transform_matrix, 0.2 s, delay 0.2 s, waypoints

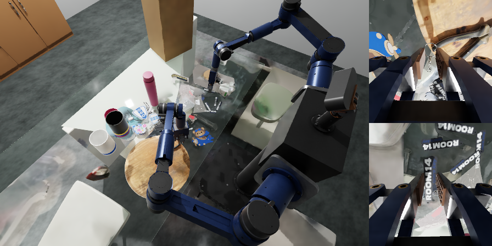R 493 -272 72, -3 11 -99, -25 96 11, 19. L 445 161 64, 2 0 -100, 69 73 1, 18. Camera 169 532 1066, 28 -42 -86, -83 -56 0
right matrix: -0.967 -0.252 -0.032 0.493 -0.254 0.961 0.109 -0.272 0.003 0.114 -0.993 0.072; gripper: 0.019
left matrix: -0.725 0.689 0.018 0.445 0.689 0.725 -0.004 0.161 -0.016 0.009 -1.000 0.064; gripper: 0.018

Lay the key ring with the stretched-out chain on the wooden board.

right matrix: -0.976 -0.212 -0.044 0.492 -0.217 0.954 0.208 -0.263 -0.002 0.213 -0.977 0.107; gripper: 0.013
left matrix: -0.733 0.680 0.023 0.419 0.680 0.733 -0.006 0.265 -0.020 0.011 -1.000 0.061; gripper: 0.011
